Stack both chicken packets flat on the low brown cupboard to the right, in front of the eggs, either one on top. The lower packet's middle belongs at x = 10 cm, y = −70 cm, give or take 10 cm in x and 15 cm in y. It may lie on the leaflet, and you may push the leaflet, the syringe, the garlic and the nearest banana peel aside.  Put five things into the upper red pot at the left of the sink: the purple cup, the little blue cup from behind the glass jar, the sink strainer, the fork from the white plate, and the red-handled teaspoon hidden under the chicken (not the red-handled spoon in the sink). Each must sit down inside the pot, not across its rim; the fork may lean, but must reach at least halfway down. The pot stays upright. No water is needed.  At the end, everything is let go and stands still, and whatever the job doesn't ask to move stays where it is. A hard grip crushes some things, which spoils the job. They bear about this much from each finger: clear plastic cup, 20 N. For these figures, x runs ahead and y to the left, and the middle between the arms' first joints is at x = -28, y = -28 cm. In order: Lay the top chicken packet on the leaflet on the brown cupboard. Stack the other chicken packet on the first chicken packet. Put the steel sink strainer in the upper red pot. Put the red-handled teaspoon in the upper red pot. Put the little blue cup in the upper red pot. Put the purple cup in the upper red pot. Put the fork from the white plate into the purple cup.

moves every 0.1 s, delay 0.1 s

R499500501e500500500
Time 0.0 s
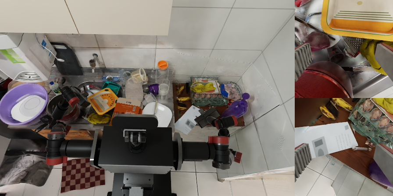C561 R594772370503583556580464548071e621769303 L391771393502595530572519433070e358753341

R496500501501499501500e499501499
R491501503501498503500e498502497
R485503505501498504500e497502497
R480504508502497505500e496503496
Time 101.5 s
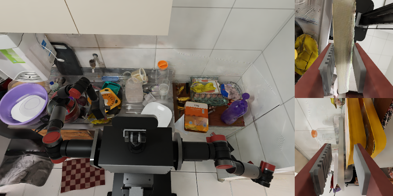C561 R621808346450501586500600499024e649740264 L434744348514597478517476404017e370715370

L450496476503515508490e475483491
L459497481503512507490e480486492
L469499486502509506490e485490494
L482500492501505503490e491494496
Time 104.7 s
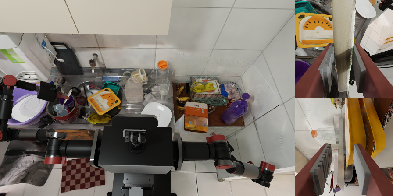C561 R621808346450501586500600499024e649740264 L376737382574566506543459419017e319713313

L500512499
L500512499
L499512499
L499512499
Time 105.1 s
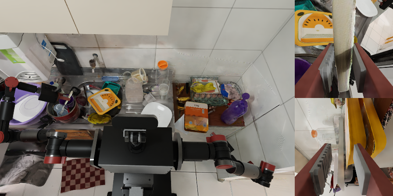C561 R621808346450501586500600499024e649740264 L376742382575566506543459420017e320716312

L500513499
L500513499
L500512499
L500512499
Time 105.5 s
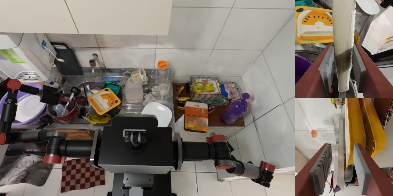C561 R621808346450501586500600499024e649740264 L376747381575566506543459420017e320720311

L499513499
L499513499
L500512499
L500512499
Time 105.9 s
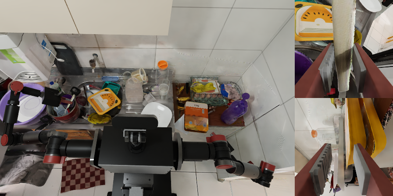C561 R621808346450501586500600499024e649740264 L375752381575566506543459420017e321723310

L499512499
L499513499
L500511499
L500509499
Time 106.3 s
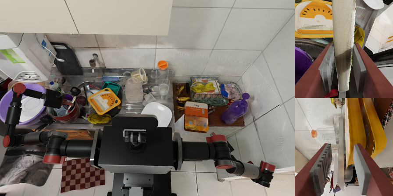C561 R621808346450501586500600499024e649740264 L375757380575566506543459419017e322726309

L499508500
L499508500
L500505500500500500514
L500502500500500500511
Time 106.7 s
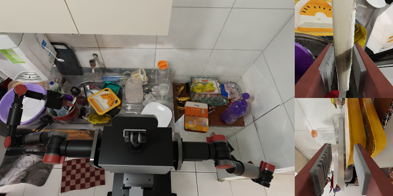C561 R621808346450501586500600499024e649740264 L375760380575566507543459419019e322727308

L500500500500500500506
hold
hold
hold
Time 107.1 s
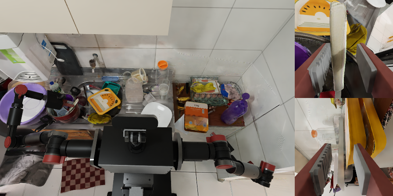C561 R621808346450501586500600499024e649740264 L375760380575566507543459419028e322727308

L498495500
L497491499
L496489499
L496488500
L496488500
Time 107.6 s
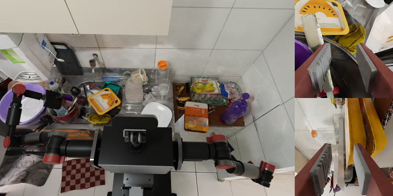C561 R621808346450501586500600499024e649740264 L374758380575566506543459420028e322726308

L496489500
L497489500
L497488500
L496488500500500500506
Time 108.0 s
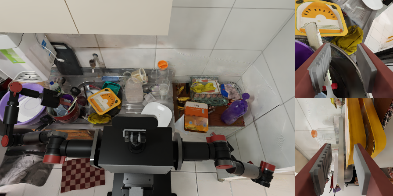C561 R621808346450501586500600499024e649740264 L372753380575566506543459420028e321723309

L496488500500500500506
L496488500500500500505
L496489499
L498494499
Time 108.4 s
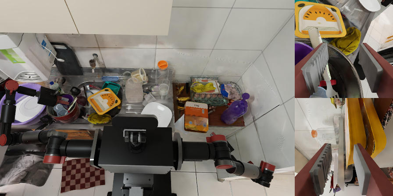C561 R621808346450501586500600499024e649740264 L371748380575566506543459420035e320721310

hold
hold
hold
hold
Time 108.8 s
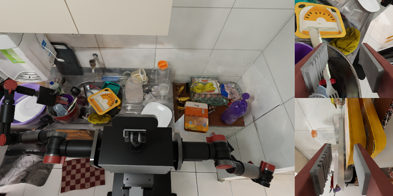C561 R621808346450501586500600499024e649740264 L370747380575566506543459420035e320720310

hold
hold
hold
hold
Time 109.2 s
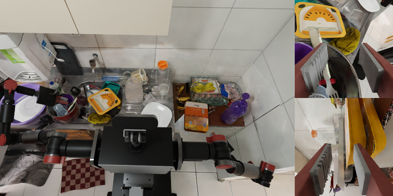C561 R621808346450501586500600499024e649740264 L370747380575566506543459420035e320720310

hold
hold
hold
hold
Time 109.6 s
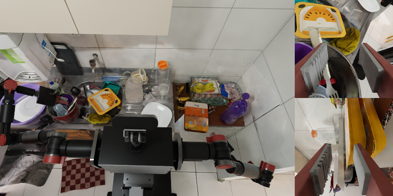C561 R621808346450501586500600499024e649740264 L370747380575566506543459420035e320720310

hold
hold
hold
hold
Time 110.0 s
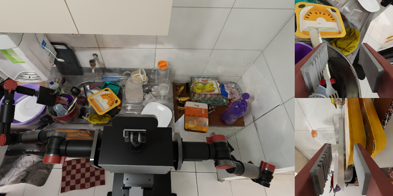C561 R621808346450501586500600499024e649740264 L370747380575566506543459420035e320720310

done
